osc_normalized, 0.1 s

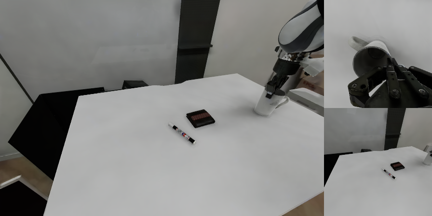R 577 -265 116, 0 -6 -100, -18 98 -6, 6. Camera 284 389 427, 73 -30 -61, -37 -93 2

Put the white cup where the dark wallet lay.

[0.000, 0.001, 0.047, 0.000, 0.000, 0.000, 1.00]
